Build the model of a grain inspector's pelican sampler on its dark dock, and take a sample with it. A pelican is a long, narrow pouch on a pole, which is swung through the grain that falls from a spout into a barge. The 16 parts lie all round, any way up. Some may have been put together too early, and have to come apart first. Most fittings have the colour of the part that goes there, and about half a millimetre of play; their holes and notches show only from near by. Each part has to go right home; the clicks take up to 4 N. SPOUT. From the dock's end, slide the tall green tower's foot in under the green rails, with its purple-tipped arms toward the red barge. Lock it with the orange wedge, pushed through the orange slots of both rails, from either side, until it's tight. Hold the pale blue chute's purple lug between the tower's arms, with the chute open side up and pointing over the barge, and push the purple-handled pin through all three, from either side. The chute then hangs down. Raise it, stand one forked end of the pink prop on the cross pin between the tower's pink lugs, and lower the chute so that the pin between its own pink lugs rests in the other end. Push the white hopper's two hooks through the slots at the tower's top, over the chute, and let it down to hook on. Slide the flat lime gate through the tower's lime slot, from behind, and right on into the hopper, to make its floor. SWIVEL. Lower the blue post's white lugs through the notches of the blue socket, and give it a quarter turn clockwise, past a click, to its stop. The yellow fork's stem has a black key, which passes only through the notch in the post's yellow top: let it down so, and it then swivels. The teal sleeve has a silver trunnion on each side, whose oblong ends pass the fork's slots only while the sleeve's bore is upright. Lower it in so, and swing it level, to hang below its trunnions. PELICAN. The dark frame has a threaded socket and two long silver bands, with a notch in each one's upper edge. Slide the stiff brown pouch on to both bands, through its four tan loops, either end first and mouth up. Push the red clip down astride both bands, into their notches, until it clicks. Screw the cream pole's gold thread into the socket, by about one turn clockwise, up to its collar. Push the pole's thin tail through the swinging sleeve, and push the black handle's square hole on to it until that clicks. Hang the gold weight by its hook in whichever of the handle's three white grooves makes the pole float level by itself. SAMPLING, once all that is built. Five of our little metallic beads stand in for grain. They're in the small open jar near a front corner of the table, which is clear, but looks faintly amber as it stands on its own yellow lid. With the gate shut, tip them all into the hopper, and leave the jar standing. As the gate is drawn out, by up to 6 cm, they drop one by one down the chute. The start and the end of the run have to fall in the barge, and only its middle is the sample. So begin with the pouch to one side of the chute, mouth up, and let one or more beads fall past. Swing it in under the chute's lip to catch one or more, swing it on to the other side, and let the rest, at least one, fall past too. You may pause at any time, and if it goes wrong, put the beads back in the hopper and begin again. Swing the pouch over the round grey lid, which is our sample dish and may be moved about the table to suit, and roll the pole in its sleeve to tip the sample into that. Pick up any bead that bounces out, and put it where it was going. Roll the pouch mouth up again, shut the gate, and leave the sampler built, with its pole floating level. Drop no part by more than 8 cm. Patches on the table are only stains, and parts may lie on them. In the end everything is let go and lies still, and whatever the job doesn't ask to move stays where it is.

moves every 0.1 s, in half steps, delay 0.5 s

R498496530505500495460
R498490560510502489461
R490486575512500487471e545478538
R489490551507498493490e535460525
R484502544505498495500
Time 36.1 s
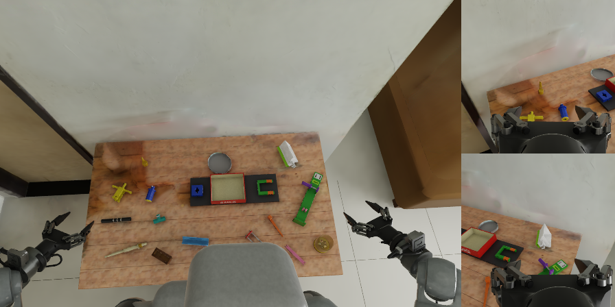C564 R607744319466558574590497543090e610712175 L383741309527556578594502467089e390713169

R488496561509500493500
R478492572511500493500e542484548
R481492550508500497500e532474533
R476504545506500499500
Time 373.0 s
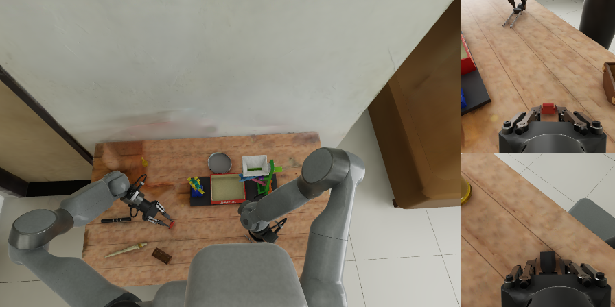C564 R542817290524594477431500428039e569665319 L441813318563570467453500412025e373699282

hold
R500500498500502500460
R500500498500504498460
R501500496500502498472
R500500498500500500476
R500500498500500500476
R500500498500500500476
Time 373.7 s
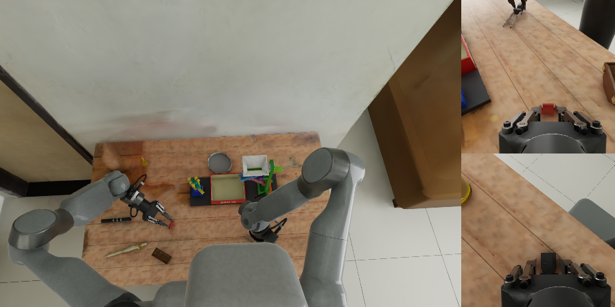C564 R542817290524594476431500428039e569666319 L441813318563570467453500412025e373699282

hold
hold
R498496498 L494492503
R500492500 L485482506
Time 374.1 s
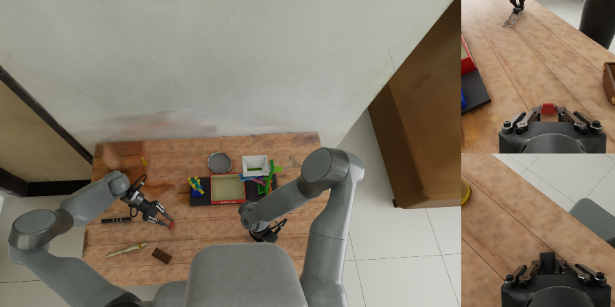C564 R542817290524594477430500429025e569666319 L441813318563570467453500412025e373699281

R500490502 L480478511
R499488504 L482480512
R497490504 L486486498500500498521
R497490504 L486490484500500498521
R497492504 L487492474498500498516
R499492504e513496496 L488492472
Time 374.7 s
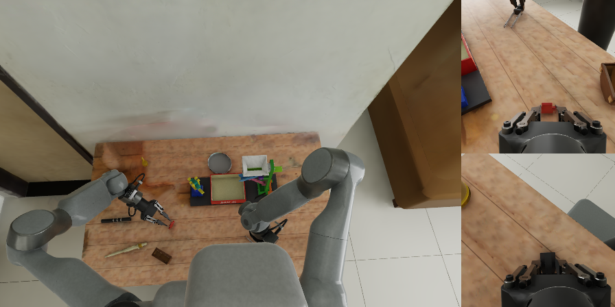C564 R542817290524594476430500429025e569665319 L439811319563570466453500412025e372698281

R499492504e513496496 L488492472
R497492504 L488492472498502498500
R497492504 L489492474
R497492504 L491494475
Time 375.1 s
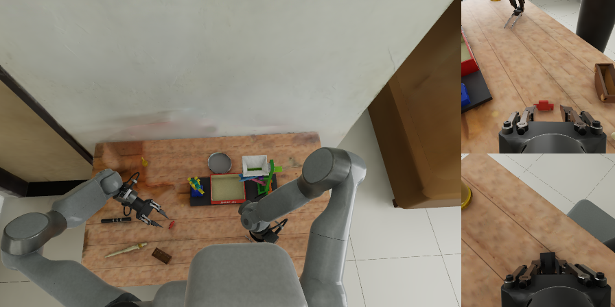C564 R542815290524594476430500429025e569664319 L436808318564569467454500411043e370697278

R497492504 L492494471
R497492504 L494494469498500498500e486506468
R497492504 L494494469e486508468
R499492504 L494496471
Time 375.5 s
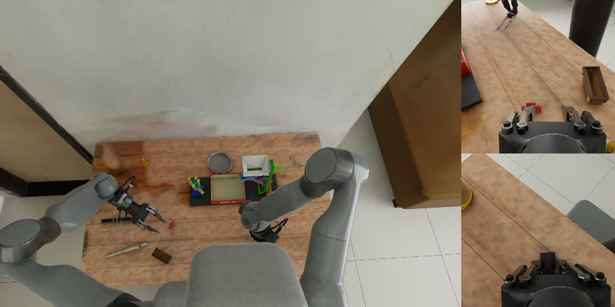C564 R542814290524594476430500429025e570663318 L433806313565568466453500412045e368696273

R499492504 L494496471498502498500
R497494504 L494494471
R497494504 L495496477
R499494504 L495496477500500498500
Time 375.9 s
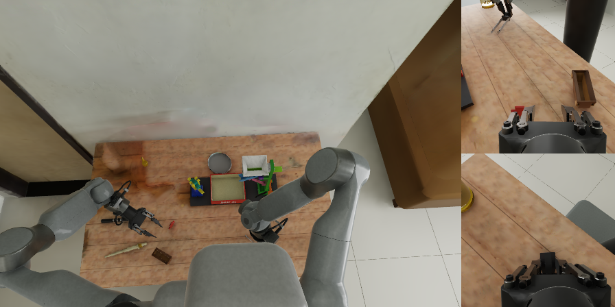C564 R542813290524594476430500429025e570663318 L431805308565567466453500412045e365696267

R499494504 L497496477
R497494504 L495496477
R497494504 L498496482
R497494504 L498496484498502498500
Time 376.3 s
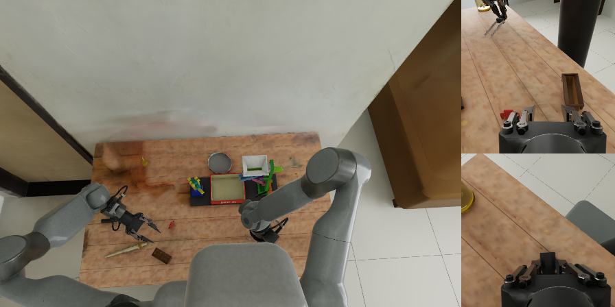C564 R542812290524594476430500429025e571662318 L430804302566566465453500412045e363696262

R499494504 L498498484
R499494504 L498498486
R497496504 L498498486
R497496504 L498498488
